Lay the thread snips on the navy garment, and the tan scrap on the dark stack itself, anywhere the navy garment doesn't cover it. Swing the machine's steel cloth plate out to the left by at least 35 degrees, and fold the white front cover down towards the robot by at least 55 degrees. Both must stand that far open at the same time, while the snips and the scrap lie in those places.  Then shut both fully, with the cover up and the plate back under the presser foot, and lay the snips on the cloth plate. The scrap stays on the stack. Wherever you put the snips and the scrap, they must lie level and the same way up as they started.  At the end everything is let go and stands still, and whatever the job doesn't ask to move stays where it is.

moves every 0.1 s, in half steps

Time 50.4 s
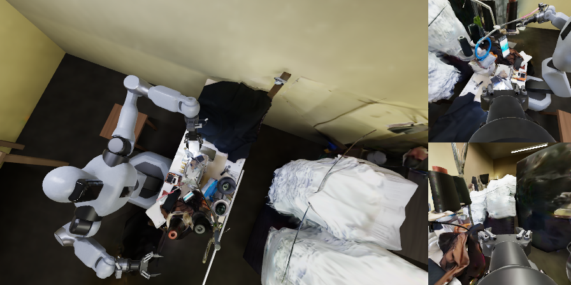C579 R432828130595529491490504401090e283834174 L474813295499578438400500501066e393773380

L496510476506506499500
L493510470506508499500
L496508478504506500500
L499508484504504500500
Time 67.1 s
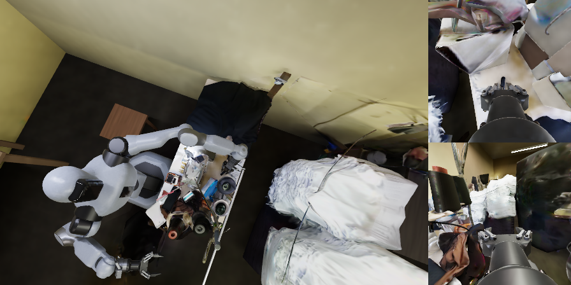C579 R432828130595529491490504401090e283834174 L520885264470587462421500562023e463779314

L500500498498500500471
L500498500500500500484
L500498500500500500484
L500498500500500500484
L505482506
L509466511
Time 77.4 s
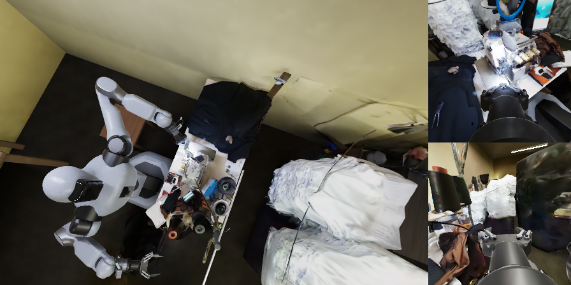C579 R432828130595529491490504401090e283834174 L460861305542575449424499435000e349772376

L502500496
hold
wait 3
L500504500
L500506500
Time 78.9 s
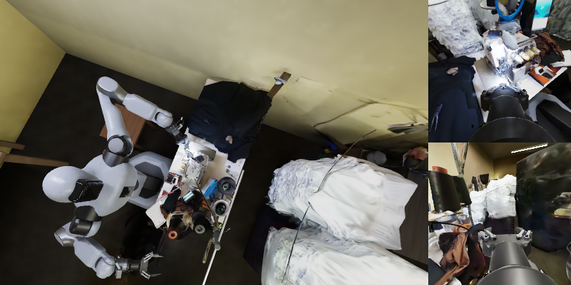C579 R432828130595529491490504401090e283834174 L461862305542574447422500437000e350772377

L510508569
L519508583
L526508586e496514498
L522508570e498516500
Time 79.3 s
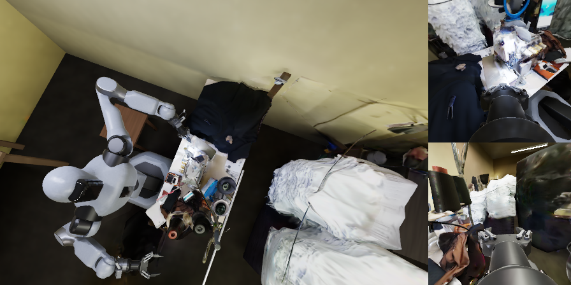C579 R432828130595529491490504401090e283834174 L465862318542574447422499437000e350773376

L530508568
L532506564
L531506562
L520504544
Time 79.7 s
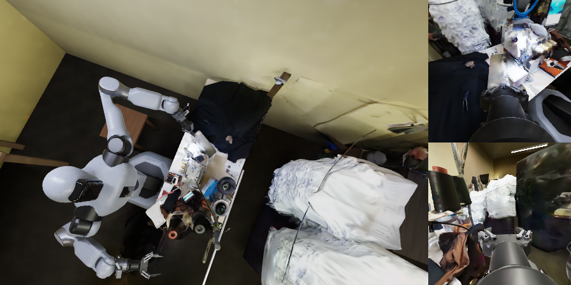C579 R432828130595529491490504401090e283834174 L470862328543574448423500437000e353774378

L517504535
L519504529
L518506527
L514504521
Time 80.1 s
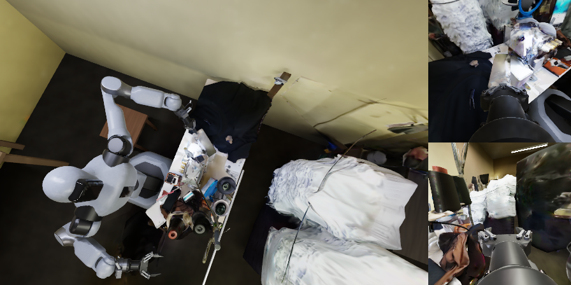C579 R432828130595529491490504401090e283834174 L474862332543574448423500436000e356774378

L512504517
L509504515
L507504513
L505506514
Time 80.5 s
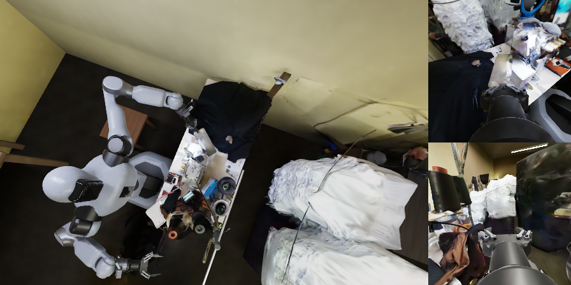C579 R432828130595529491490504401090e283834174 L476862334543574448423500436000e357775379

L505506514
L505506514
L503506510
L499506508
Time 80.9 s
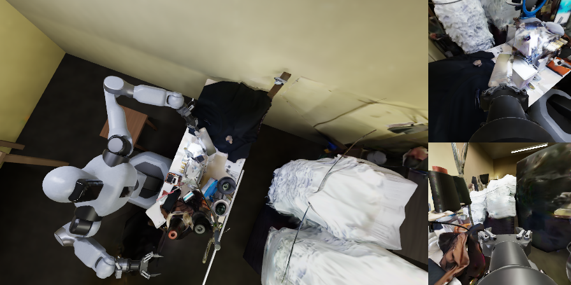C579 R432828130595529491490504401090e283834174 L477862335543574448423500436000e358775379

L496506504
L496506504
L500500500500500500500
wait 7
L485478489
L470456480498500498500
L460464459494500495500
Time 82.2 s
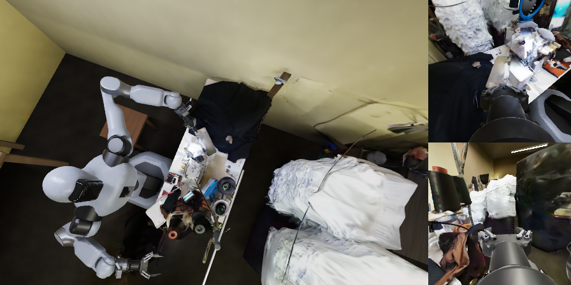C579 R432828130595529491490504401090e283834174 L474857333544573448423500436000e353774378

L457484445489500491500
L452494436487502491500
L468496461492500495500
L470496460492500495500
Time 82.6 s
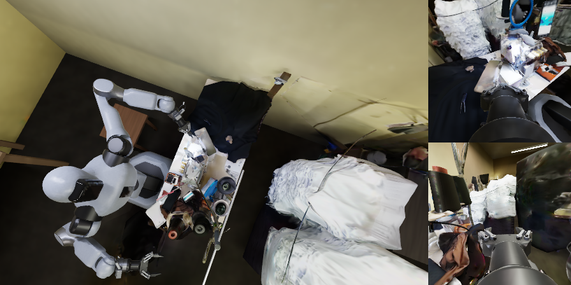C579 R432828130595529491490504401090e283834174 L466856324547567443423500436000e344775374

L463494449489500493500
L450498438489500493500
L468498459494500495500
L470496456492500495500
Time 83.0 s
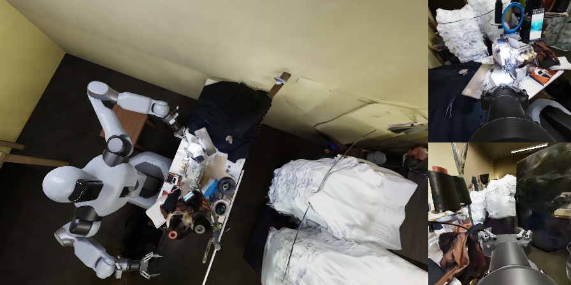C579 R432828130595529491490504401090e283834174 L459855315551562440423500436000e336776370

L467496447489500493500
L456498434487500493500
L466500429489500493500e464520475
L474502426489500493500e474524480
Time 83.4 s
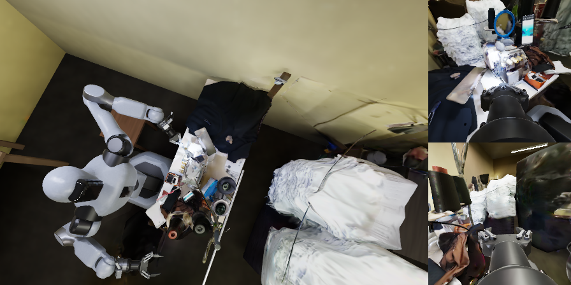C579 R432828130595529491490504401090e283834174 L453855303554555436424500435000e329778366

L481498423489502493500
L487502425491502493500
L496504426492500495500
L498504432492500497500
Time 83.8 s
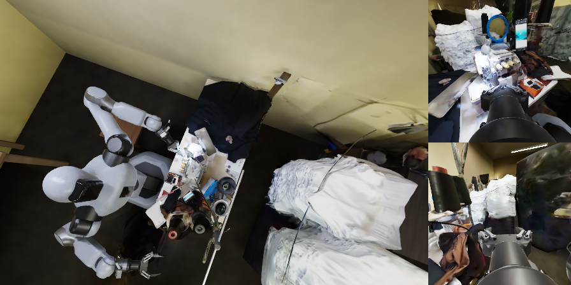C579 R432828130595529491490504401090e283834174 L451856289556549433424500435000e329783365

L498502456
L507502467
L516502471
L515500469
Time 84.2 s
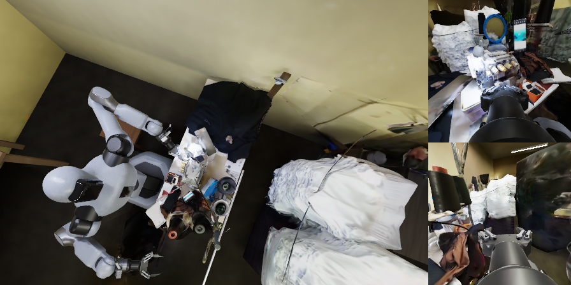C579 R432828130595529491490504401090e283834174 L453857282556548433424499435000e332787367

L512500475
L510502481
L505500488
L505500492
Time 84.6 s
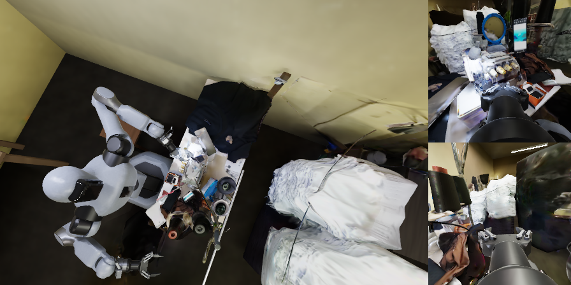C579 R432828130595529491490504401090e283834174 L455857279556548432423499436000e336790368

L507502493
L509504493
L510506495
L510504497
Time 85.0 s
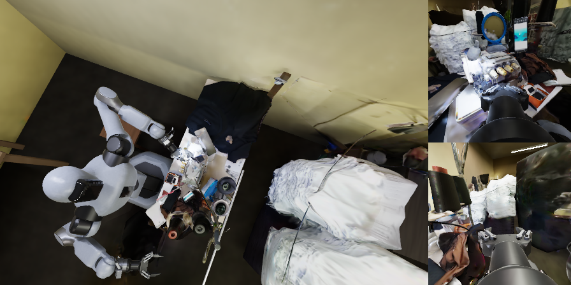C579 R432828130595529491490504401090e283834174 L456858278556548432423499436000e338791369

L508502497e504514498
L504502500e500510496
hold
hold
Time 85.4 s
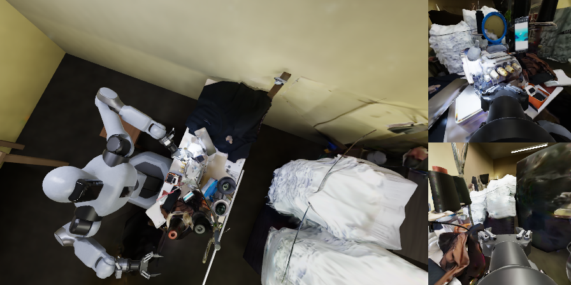C579 R432828130595529491490504401090e283834174 L457858278556548432423499436000e338793369

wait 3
L502504500
L504506500
L506508497
L506506497
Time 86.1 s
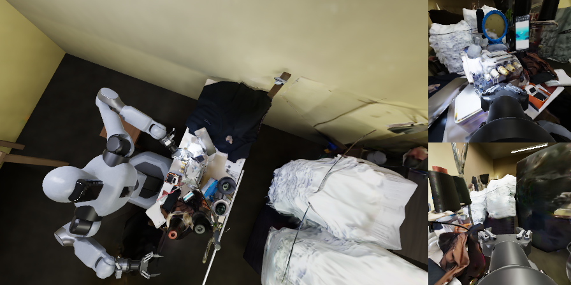C579 R432828130595529491490504401090e283834174 L458860278556548432423499436000e339794369

L506506497
L506506497
L506506497
L500506500
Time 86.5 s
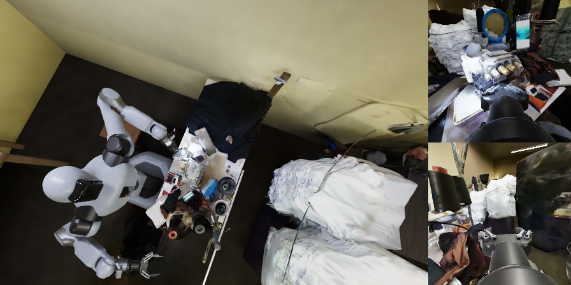C579 R432828130595529491490504401090e283834174 L459860277556547432423499436000e340795369

L494506503
L488508505
L483508508
L475510510
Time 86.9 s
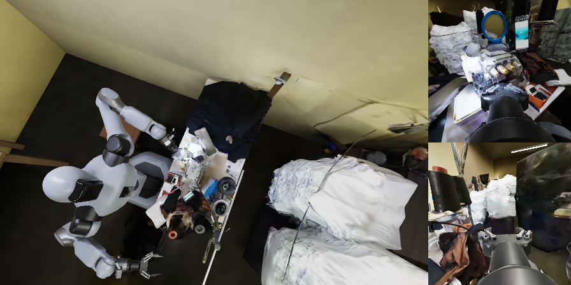C579 R432828130595529491490504401090e283834174 L457860278557546432423500436000e338794369

L471512513
L467516515
L463518517
L460522520
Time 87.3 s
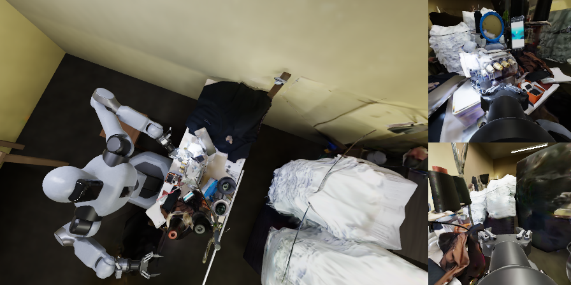C579 R432828130595529491490504401090e283834174 L451861280556547432423499436000e333790367

L464522521
L481512510
L486514505
L486514505
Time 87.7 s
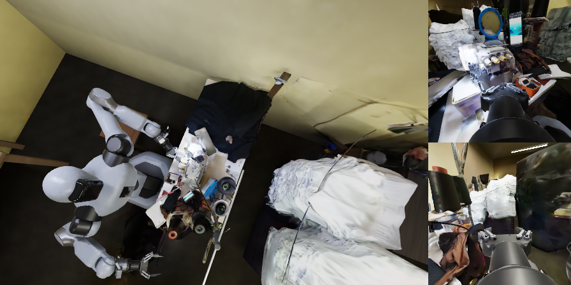C579 R432828130595529491490504401090e283834174 L447864282556547432423499436000e330787365

L485518507
L490516505
L494516503
L496512502
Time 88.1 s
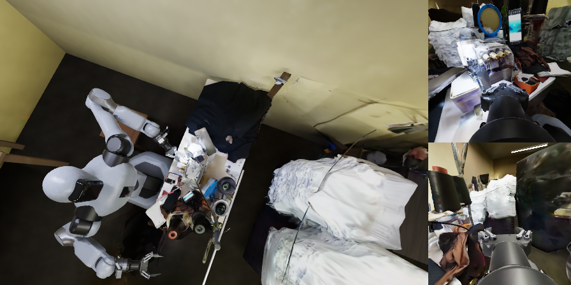C579 R432828130595529491490504401090e283834174 L445867282556548432423499436000e329787365

L496512502
L496512502
L496514502
L500512502
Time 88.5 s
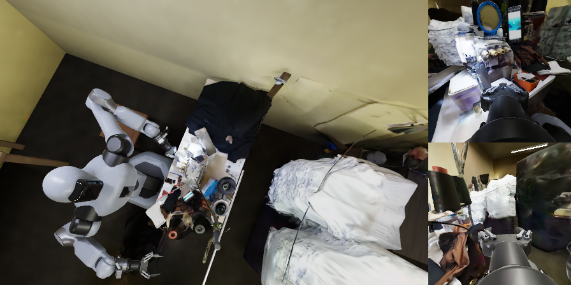C579 R432828130595529491490504401090e283834174 L444870283556548432423499436000e329788365

L500506502
L502504500
L504506498
L506506497
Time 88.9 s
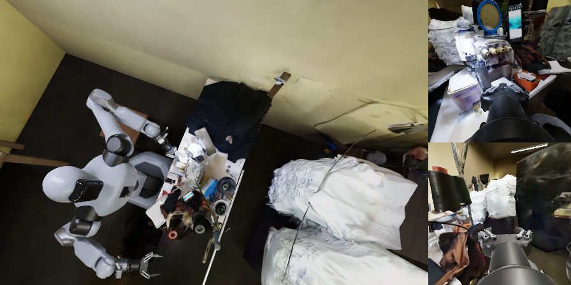C579 R432828130595529491490504401090e283834174 L445871282556548432423499436000e330789365

L500500500
L500500500
hold
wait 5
L477486508
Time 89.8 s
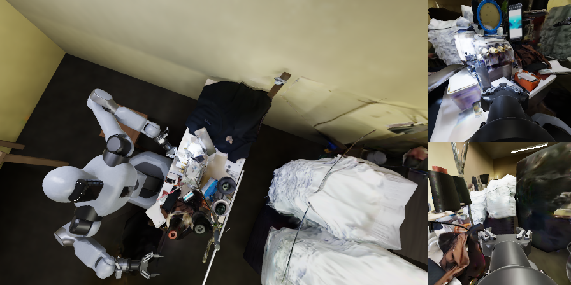C579 R432828130595529491490504401090e283834174 L444871283556548432423499436000e329788364

L453474518
L444494523
L452514520
L463522515
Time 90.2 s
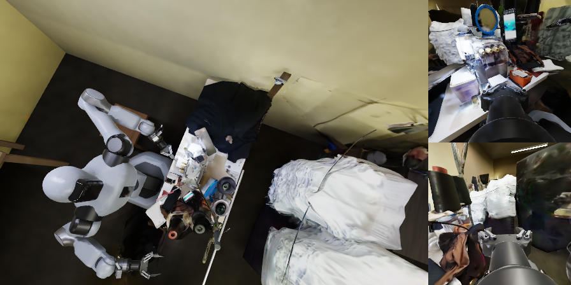C579 R432828130595529491490504401090e283834174 L435870286556547432423500436000e323781361

L481526508
L494528503
L500526500
L500522500
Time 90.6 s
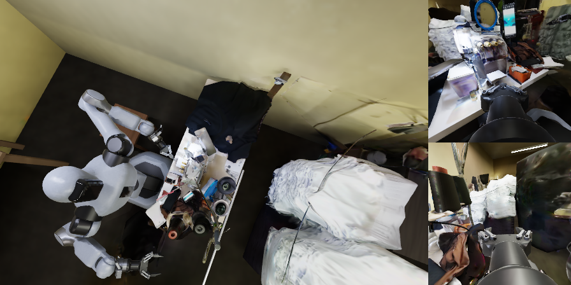C579 R432828130595529491490504401090e283834174 L434875287556548432423499436000e323783361

L498518500
L498514500
L500512500
L500512500
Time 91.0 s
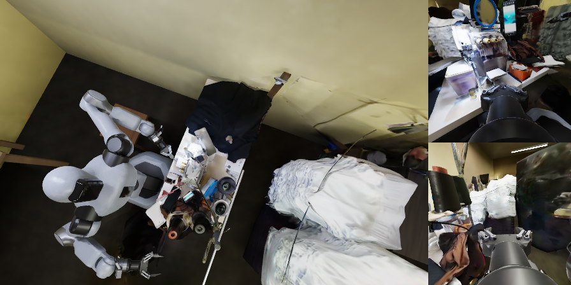C579 R432828130595529491490504401090e283834174 L434877287556548432423499436000e324785361

L500514500
L500512500
L500506500
hold
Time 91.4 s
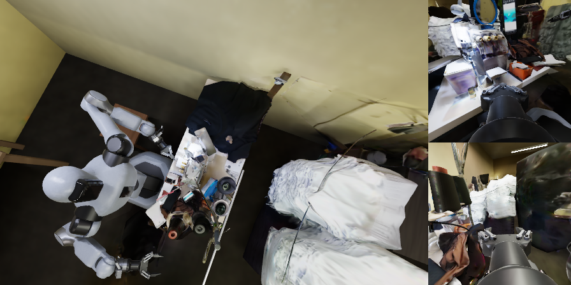C579 R432828130595529491490504401090e283834174 L434879287556548432423499436000e324787361

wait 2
L523500492
L547500484
L543472484
L523450490
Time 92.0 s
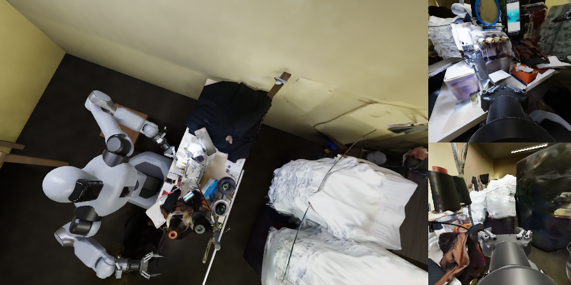C579 R432828130595529491490504401090e283834174 L440877285556548433424499436000e328790363

L521440490
L529440487
L539448483
L542458480
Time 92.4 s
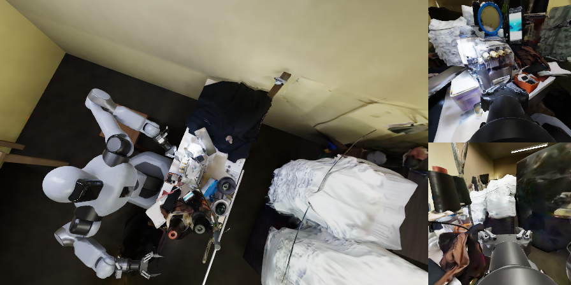C579 R432828130595529491490504401090e283834174 L446867282556548433424498436000e329788365

L535474485
L521486492
L514496497
L514496497
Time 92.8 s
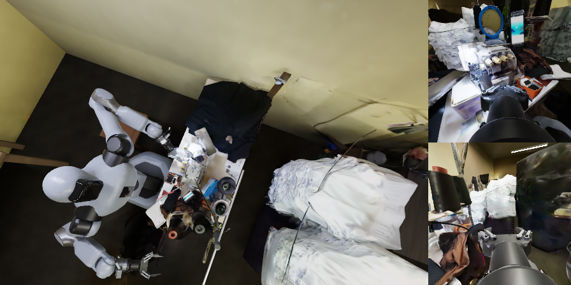C579 R432828130595529491490504401090e283834174 L450865280556548432423499436000e332790366

L514496497
L512496497
L508498497e500512498
L504498500e498510496
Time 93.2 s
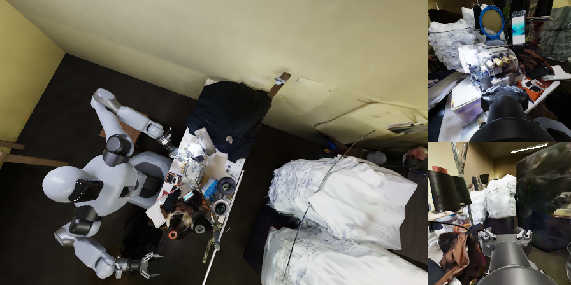C579 R432828130595529491490504401090e283834174 L452864280556548432423499436000e334792366

hold
hold
hold
L504500500
L506500499
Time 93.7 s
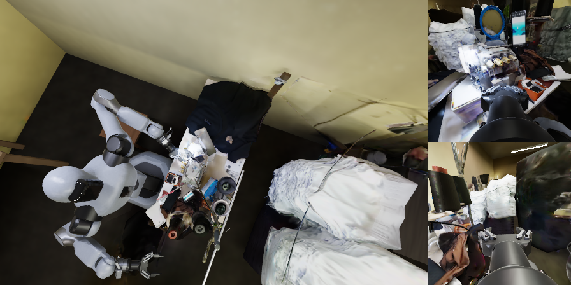C579 R432828130595529491490504401090e283834174 L452864280556548432423499436000e333793366

L508500499
L506500499
L506500497
L506502497
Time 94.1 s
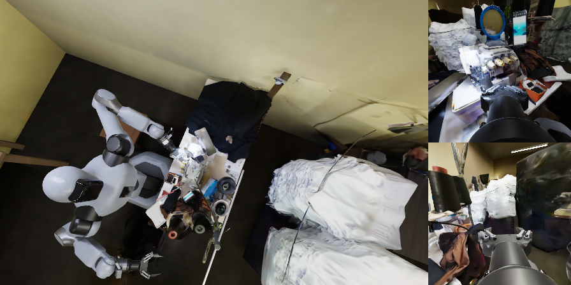C579 R432828130595529491490504401090e283834174 L453864279556548432423499436000e334794367

L506502497
L500500500
L500500500
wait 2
L484488521
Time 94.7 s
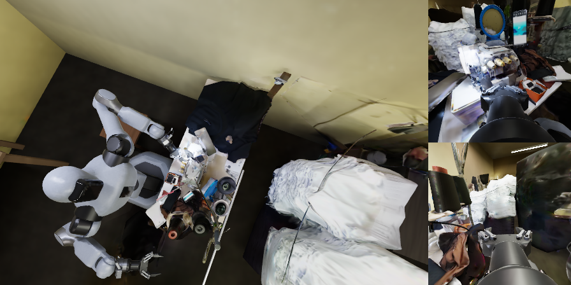C579 R432828130595529491490504401090e283834174 L453864280556548432423499436000e334793366

L466476543502502502500
L464476547
L491476553506504503500
L510478563508508505500
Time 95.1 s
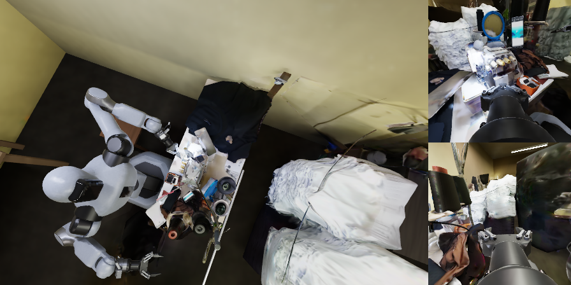C579 R432828130595529491490504401090e283834174 L448859289553550431421498438000e329784365

L518480567512510505500
L524486568512508505500
L530486568510508505500
L532488564508506505500
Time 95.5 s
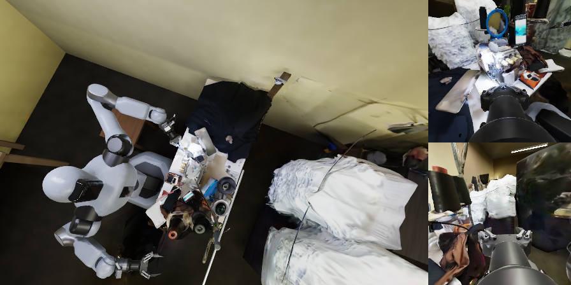C579 R432828130595529491490504401090e283834174 L453856301546557432418499443000e334780369

L541492561508504505500
L547496558508504505500
L549498554506504503500
L551498552506504501500
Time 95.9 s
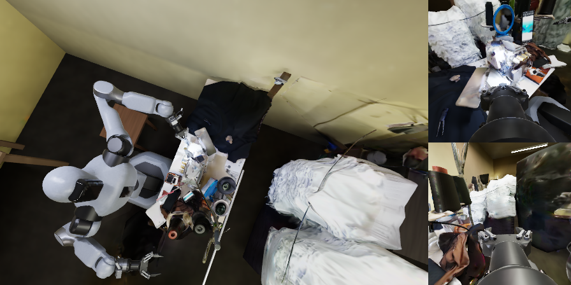C579 R432828130595529491490504401090e283834174 L461855312542562433416499446000e344779374

L555500553506504501500
L554500549504504502500
L555502551504502504500
L557502553506502503500
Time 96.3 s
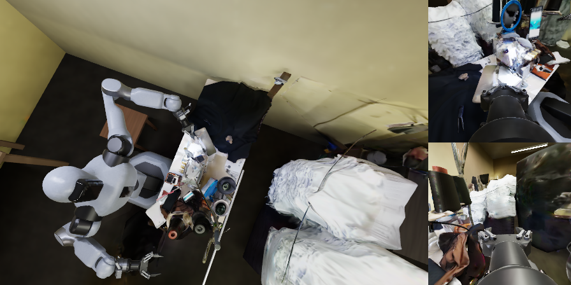C579 R432828130595529491490504401090e283834174 L472855321538565434414499449000e355780378

L554500549506502501500
L554500549504502502500e555506511
L555500551504504504500
L552500548504502502500
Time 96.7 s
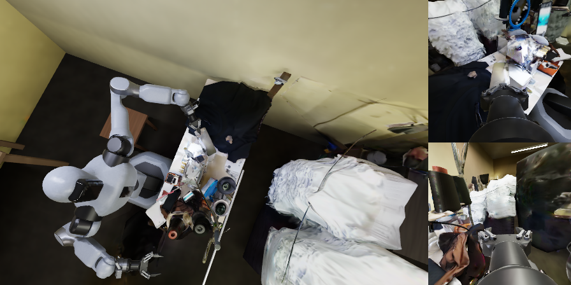C579 R432828130595529491490504401090e283834174 L482856330535568436413499451000e366780380

L535500531
L526500526502502502500
L524500522
L528500524504502500500
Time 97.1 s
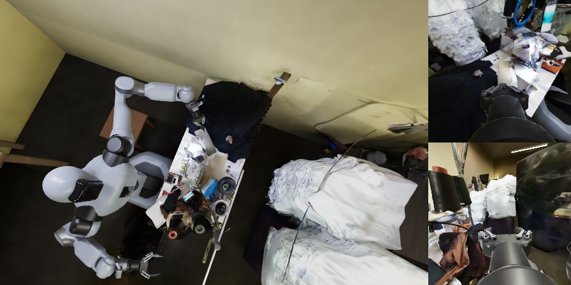C579 R432828130595529491490504401090e283834174 L487856336534569436412499452000e373779381

L520500520
L517498515
L515498511
L511498509500500502500
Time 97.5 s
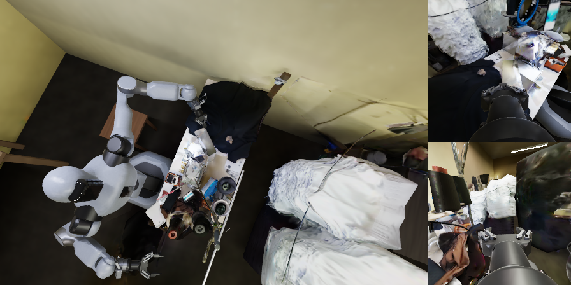C579 R432828130595529491490504401090e283834174 L491856339534570437412500453000e376779381

L509500507
L511500507
L509500507502502500500
L506500505
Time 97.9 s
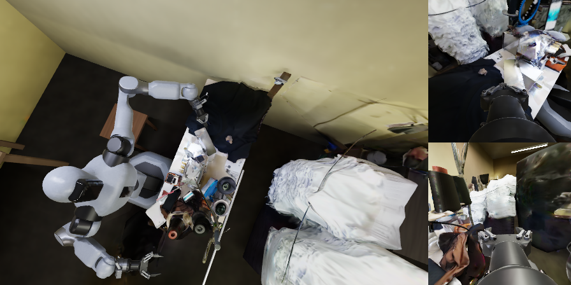C579 R432828130595529491490504401090e283834174 L492856340533571438412500453000e378779381

L504500504
hold
hold
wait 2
L518522504
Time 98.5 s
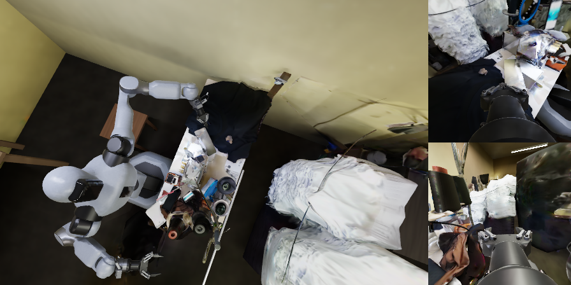C579 R432828130595529491490504401090e283834174 L493856340533571437412500453000e379779381

L535544509
L498544498498496502500
L457532486500490502500
L431518472498488502500
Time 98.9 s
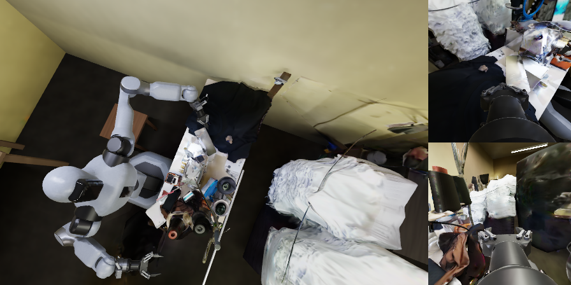C579 R432828130595529491490504401090e283834174 L492863340536571439414500449000e378779381

L428506460498490502500
L441500465500492502500
L446498458500490500500
L446498451500486500500
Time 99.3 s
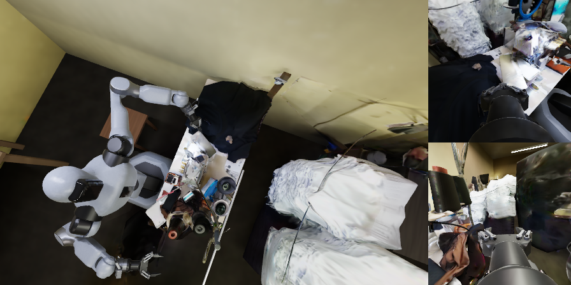C579 R432828130595529491490504401090e283834174 L481863334541571443419500441000e364779380

L448500452498488502500
L458498455498490500500
L468500461498490500500
L468502461498492502500
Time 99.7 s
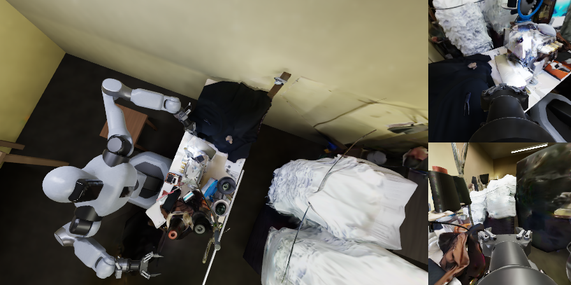C579 R432828130595529491490504401090e283834174 L474863327546571446424500435000e353780377

L477502472
L480500476498496502500
L484502479500494500500
L484502479500496500500
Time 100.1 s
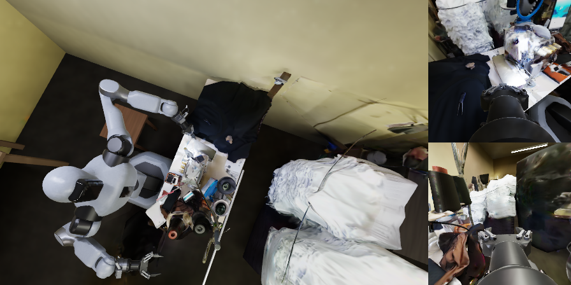C579 R432828130595529491490504401090e283834174 L471863323548570448427500432000e349780376

L486502481498496502500
L489502487
L489502487500498502500
L489502487500496500500
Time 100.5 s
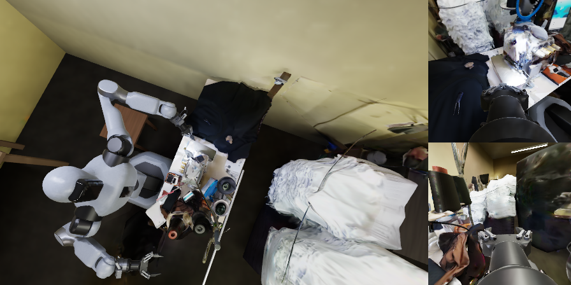C579 R432828130595529491490504401090e283834174 L470863321549571449428500430000e348780375

L489502485
L489504489
L494502495
L496502496
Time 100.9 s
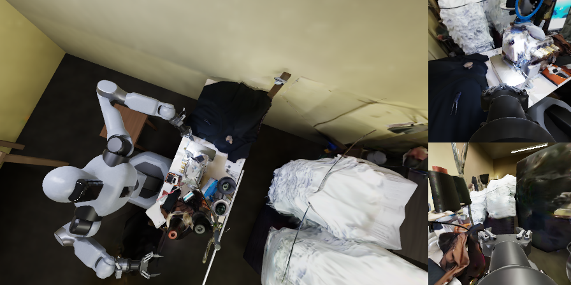C579 R432828130595529491490504401090e283834174 L469863319550570449429500430000e346780375

L496502496
L496502498
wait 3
L498500496
L497500494
L497500494
L497500494
